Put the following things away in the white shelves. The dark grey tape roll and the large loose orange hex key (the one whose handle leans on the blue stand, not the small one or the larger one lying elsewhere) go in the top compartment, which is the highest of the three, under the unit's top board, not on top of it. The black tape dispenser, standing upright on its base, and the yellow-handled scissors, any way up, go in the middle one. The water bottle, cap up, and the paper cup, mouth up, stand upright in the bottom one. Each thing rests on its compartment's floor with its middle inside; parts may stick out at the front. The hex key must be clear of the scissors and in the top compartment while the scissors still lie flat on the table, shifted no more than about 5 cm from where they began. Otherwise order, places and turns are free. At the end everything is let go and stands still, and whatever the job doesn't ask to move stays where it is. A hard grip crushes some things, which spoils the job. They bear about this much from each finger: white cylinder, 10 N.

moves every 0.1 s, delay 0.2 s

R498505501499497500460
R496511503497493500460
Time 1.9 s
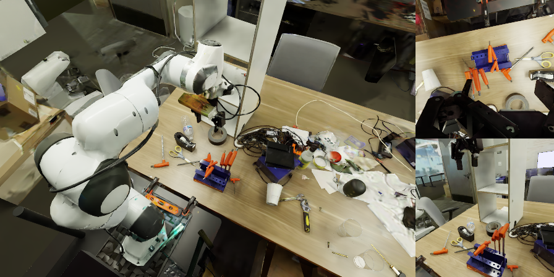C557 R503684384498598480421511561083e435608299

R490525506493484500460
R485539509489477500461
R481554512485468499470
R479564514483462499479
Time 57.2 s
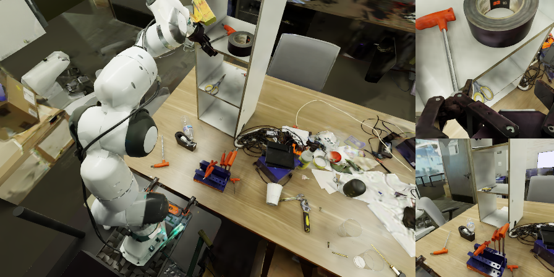C557 R505657466556577531528518406083e442612329

R471580484505523517500
R472580489505523518500
R472581494506523518500
R473582499507523518500
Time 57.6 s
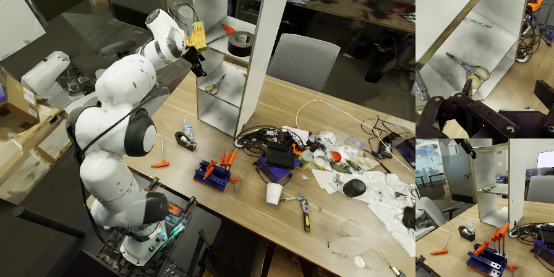C557 R498680462551584520501523403083e441613331

R474582502507523518500
R475582503508523518500
R476581504508524518500
R477581504508524518500
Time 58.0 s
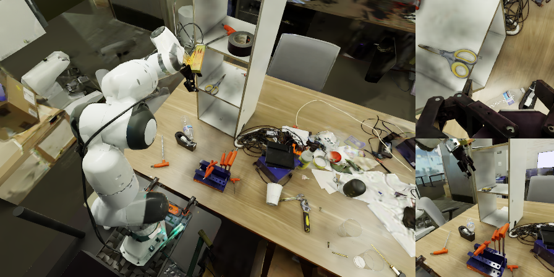C557 R491701461542590514477526406083e441616337

R478580505508524518500
R480579505508524518500
R482579506508525517500e509520530
R483578506507525517500e511523531
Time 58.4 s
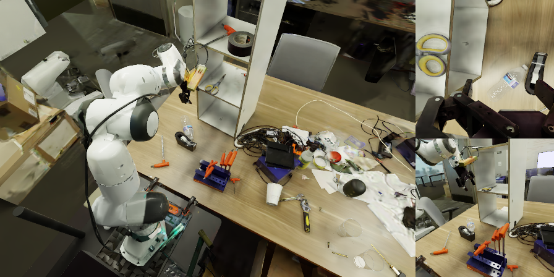C557 R484725462530595510450524417083e441621346

R484578507507525517500
R485578507508525517500
R485578508508525517500
R486578508508525516500
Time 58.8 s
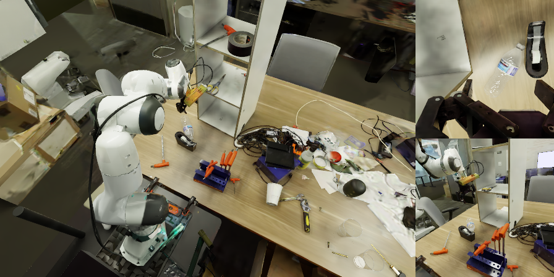C557 R477752463514599508425516435083e444629357

R487578509507526516500
R491571509507524514500
R494565511507522513500
R498548512506517510500
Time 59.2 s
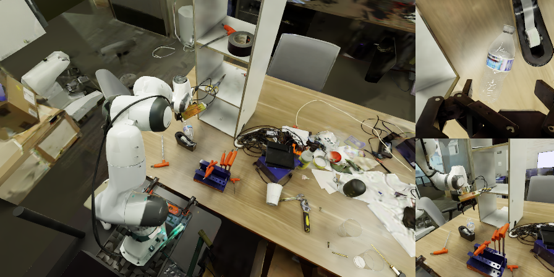C557 R472776463501599511410505456083e447639366

R501534512505513507500
R504516511504509504500
R505505509504506502500
R506499507504504500500
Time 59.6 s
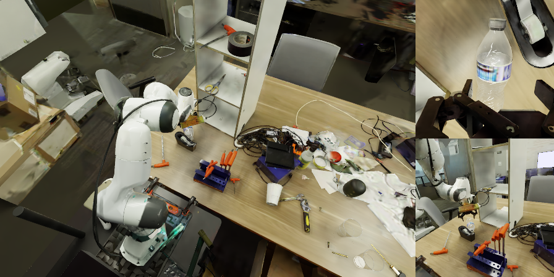C557 R470787465495599513406499466083e450646370

R506497505503503500500
R506498503503502500500
R506499502503502500500
R506499501
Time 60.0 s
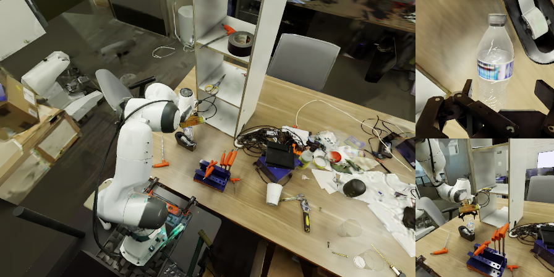C557 R470787466494599514405499468083e451647371

R504500499
R502501498
R501502497
R500501497
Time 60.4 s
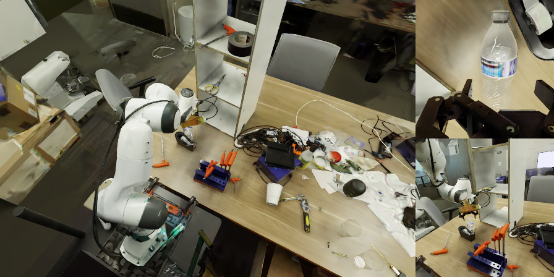C557 R471787467494598517404500470083e451647371

R500501497
R500500498
hold
hold
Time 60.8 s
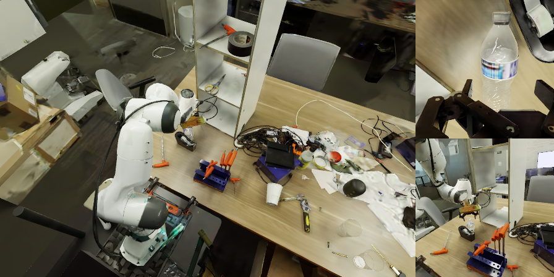C557 R471787466495598517405500469083e451647371

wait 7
R499502500
R499506501
R499517503
R498527505
R497538509
R496546513500499500500
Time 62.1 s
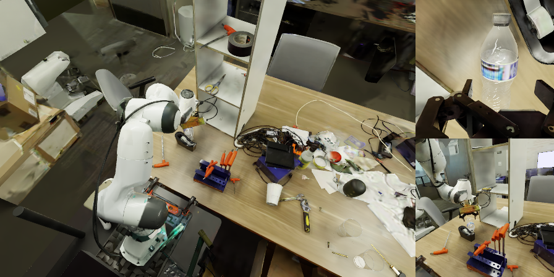C557 R471790466495599516405500469083e451650372

R497546516
R498544518
R499536518
R500529517
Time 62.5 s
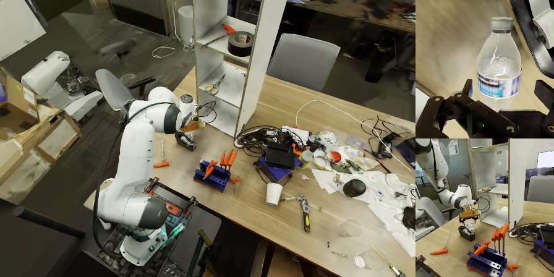C557 R470801466495599515405500469083e452656376

R500520515
R500515513
R500510512501500500460
R499507510501500500460
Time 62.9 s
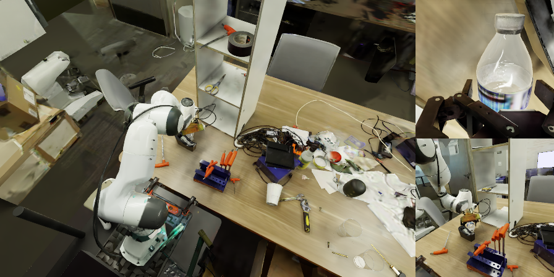C557 R470806468495599516405500469081e452661378

R499506509501500500460
R499506508501500500460
R499507508500500500460
R498508506500500500460
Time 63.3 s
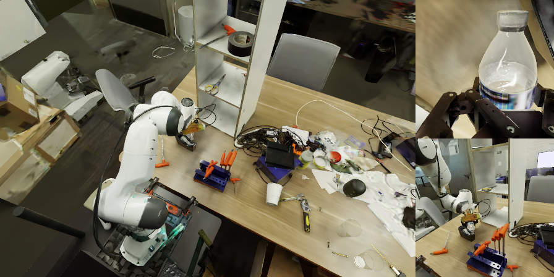C557 R470806469495599516405500469056e452662378

R499507504500500500460
R499507501499500500460
R499504499
R499501498
